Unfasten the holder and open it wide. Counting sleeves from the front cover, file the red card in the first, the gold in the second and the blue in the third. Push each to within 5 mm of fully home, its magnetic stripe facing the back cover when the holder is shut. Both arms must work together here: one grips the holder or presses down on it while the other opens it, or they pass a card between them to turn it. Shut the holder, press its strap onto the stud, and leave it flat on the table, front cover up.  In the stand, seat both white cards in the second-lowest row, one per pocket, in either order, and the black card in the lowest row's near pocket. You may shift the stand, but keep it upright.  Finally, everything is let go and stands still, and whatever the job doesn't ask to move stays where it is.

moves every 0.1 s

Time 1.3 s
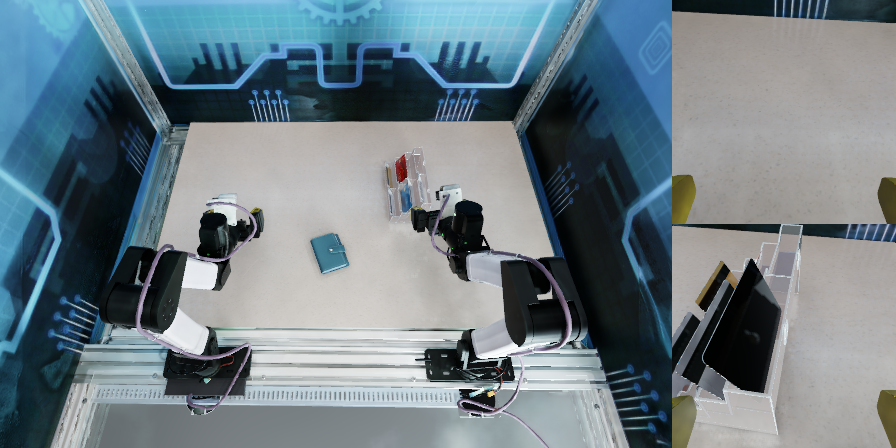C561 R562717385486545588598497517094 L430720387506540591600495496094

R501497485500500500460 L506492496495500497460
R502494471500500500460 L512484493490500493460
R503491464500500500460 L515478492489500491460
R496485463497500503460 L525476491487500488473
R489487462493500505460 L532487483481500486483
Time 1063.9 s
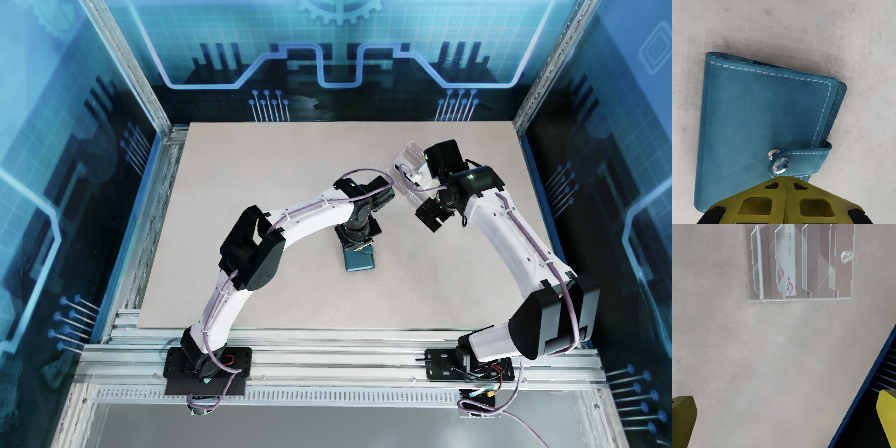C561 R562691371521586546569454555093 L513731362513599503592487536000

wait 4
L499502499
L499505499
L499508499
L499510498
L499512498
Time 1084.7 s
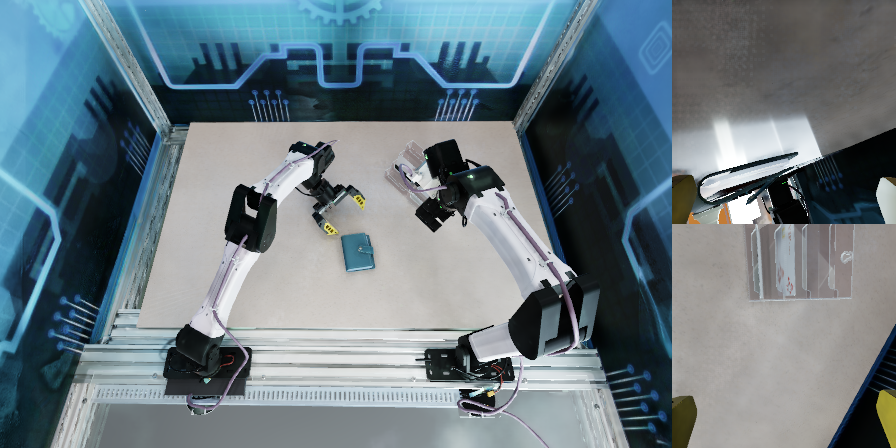C561 R562691371521586546569454555093 L507735383563566459574465557093

L488491506506500500500
L489491506506500500500
L491491506506500500500
L492491506505500501500
L493491506505500501500
L493491506505500501500
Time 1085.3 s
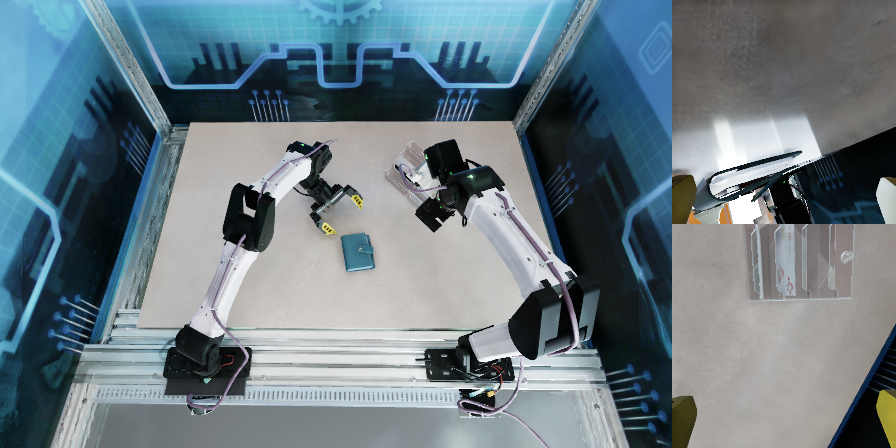C561 R562691371521586546569454555093 L506735383563566459574464557093

L493491505505500501500
L496491504505500500500
L500492503505501500500
L503494503504501499500
L503498501
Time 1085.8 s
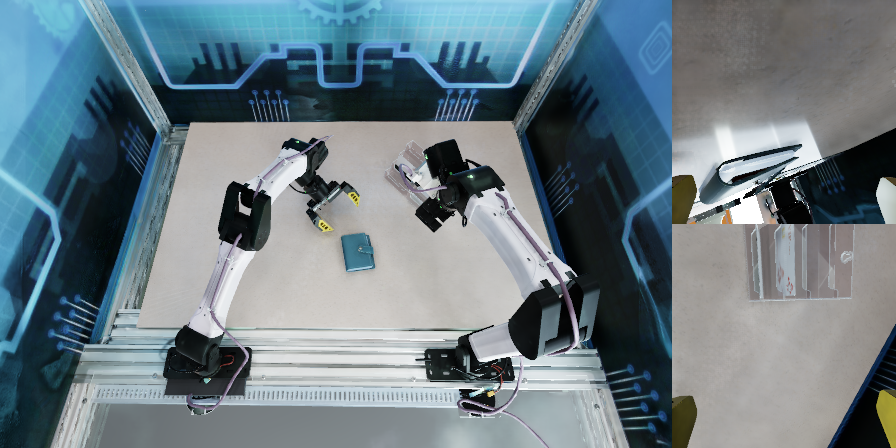C561 R562691371521586546569454555093 L503733384563568462574463556093

L503500500
L503500500
L502500499
hold
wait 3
L487484491506499501500
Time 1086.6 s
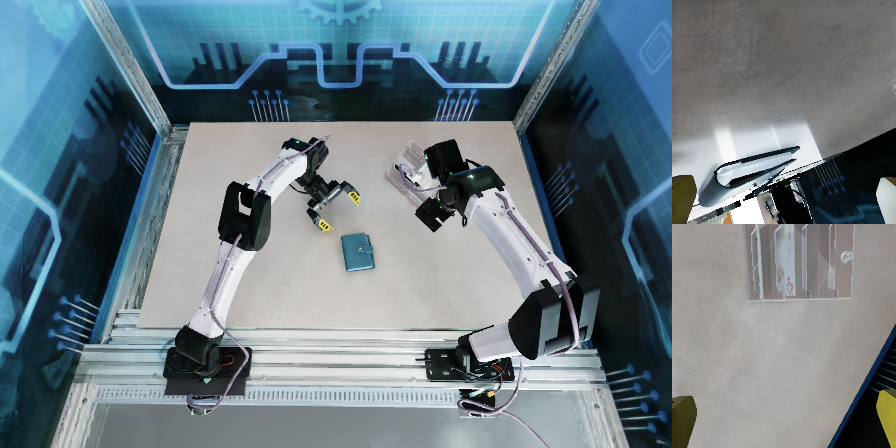C561 R562691371521586546569454555093 L503733384563568463574462555093

L474468484512498503500
L468461478516498503500
L471460487521498501500
L471473491520497502500
L470489487517497503500
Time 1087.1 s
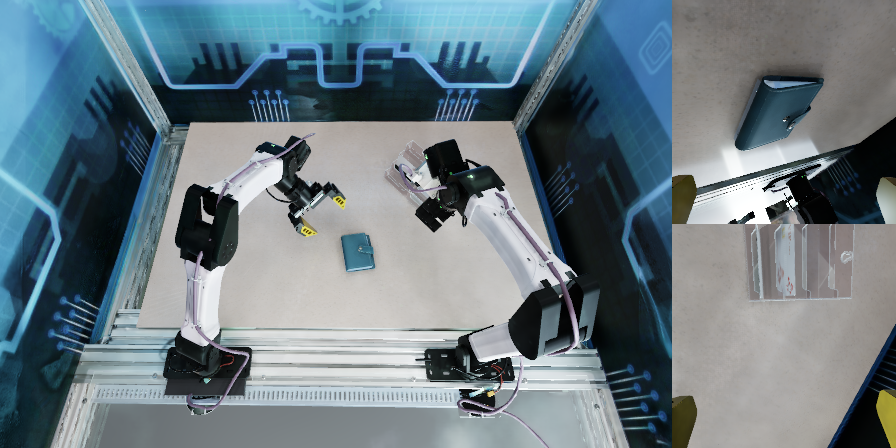C561 R562691371521586546569454555093 L492717372562575476574455549093

L469496484515497504500
L470494483516497504500
L470491484517497504500
L471491483518497504500
L470492482517497504500
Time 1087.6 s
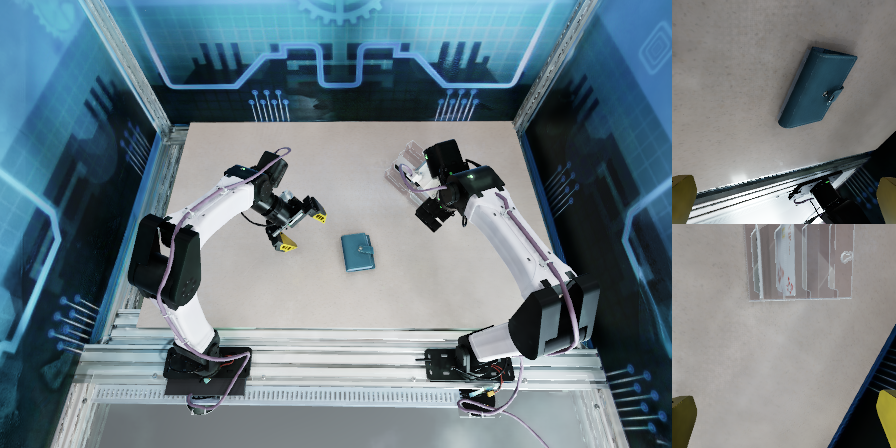C561 R562691371521586546569454555093 L479713360559580491575450543093

L470495481516497504500
L469496481516497504500
L471497483515497504500
L479499491512498504500
L483500495510498504500
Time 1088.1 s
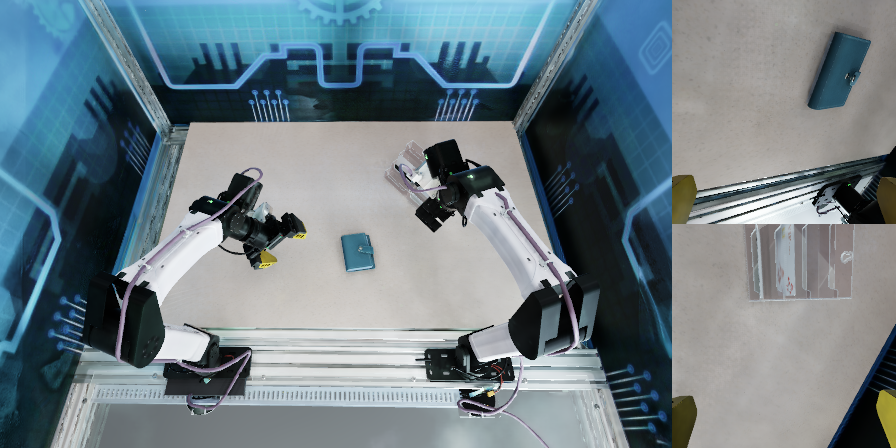C561 R562691371521586546569454555093 L469709349557582506575445536093

L485503496509498503500
L484504494508498503500
L486502496507498503500
L489501500507498503500
L490503500505498503500
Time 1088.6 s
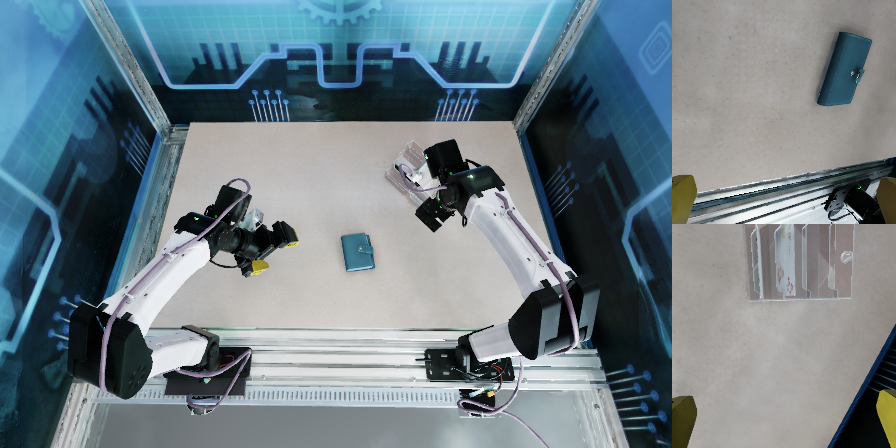C561 R562691371521586546569454555093 L464708344556582513576443532093

L490504500504498502500
L491504500504498502500
L491504500503498502500
L492503500503499503500
L493504502502499502500
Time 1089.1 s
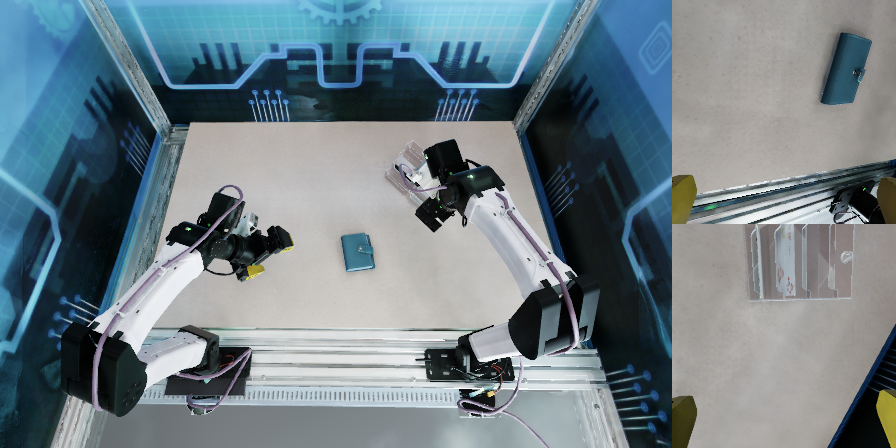C561 R562691371521586546569454555093 L462707343555581518576442530093

L494505503
L495506503
L497506503
L497506503
L497506503
L497505503
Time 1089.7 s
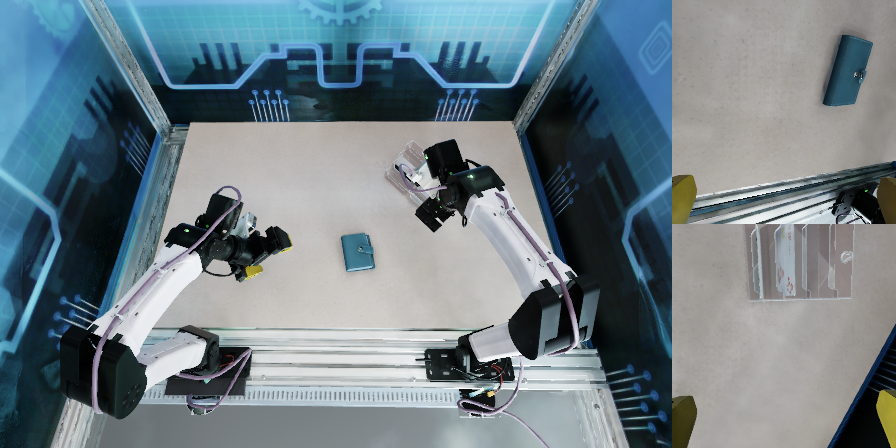C561 R562691371521586546569454555093 L461707343555582519576442530093

L498504503
L499503503
L500503502
L500501502
hold
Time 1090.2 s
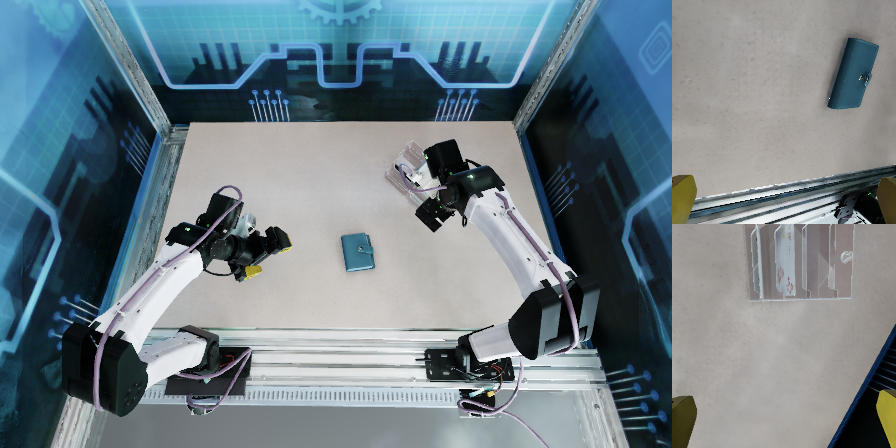C561 R562691371521586546569454555093 L461709343554582518577444531093

hold
hold
hold
hold
hold
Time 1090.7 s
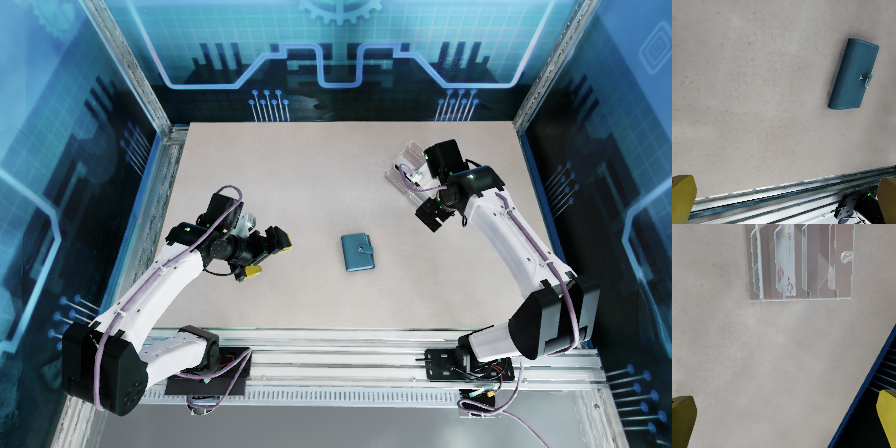C561 R562691371521586546569454555093 L461709343554582518577443531093

hold
hold
hold
hold
hold
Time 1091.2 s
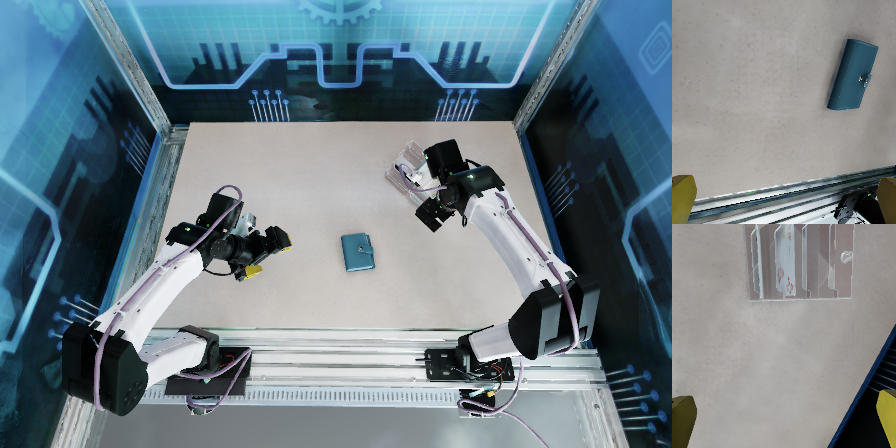C561 R562691371521586546569454555093 L461709343554582518576443531093

done
